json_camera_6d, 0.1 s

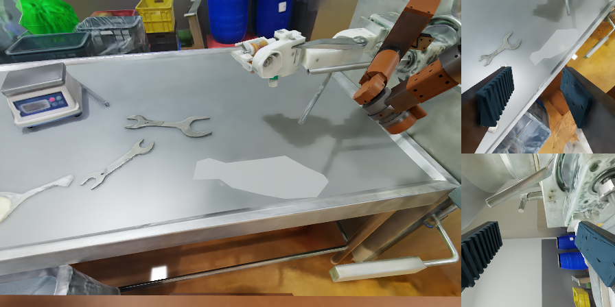R 401 -296 493, 60 -67 44, -1 54 84, 69. L -166 -233 227, 28 38 88, 75 48 -45, 46. Base. Camera 567, 0 -68 -73
{"right": {"position": [0.401, -0.296, 0.493], "rotation": [0.801, 0.508, -0.318, -0.011, 0.543, 0.840], "gripper": 0.069}, "left": {"position": [-0.166, -0.233, 0.227], "rotation": [0.595, -0.789, 0.155, 0.753, 0.480, -0.450], "gripper": 0.046}, "base": [0.000, 0.000, 0.000]}

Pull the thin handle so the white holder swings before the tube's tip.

{"right": {"position": [0.403, -0.293, 0.495], "rotation": [0.793, 0.518, -0.320, -0.020, 0.547, 0.837], "gripper": 0.070}, "left": {"position": [-0.166, -0.234, 0.227], "rotation": [0.595, -0.789, 0.155, 0.753, 0.480, -0.450], "gripper": 0.046}, "base": [0.000, 0.000, 0.001]}
